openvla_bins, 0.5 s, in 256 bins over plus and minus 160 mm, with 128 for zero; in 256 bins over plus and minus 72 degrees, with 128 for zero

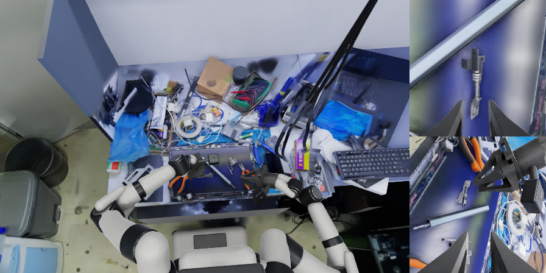R 155 167 1094, -84 2 54, -30 -85 -44, 19. L -12 158 1221, 36 43 83, 16 85 -51, 22. Camera 1246, -1 -38 -92

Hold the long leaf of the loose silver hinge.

125 129 133 125 125 132 55 128 128 127 128 128 128 62
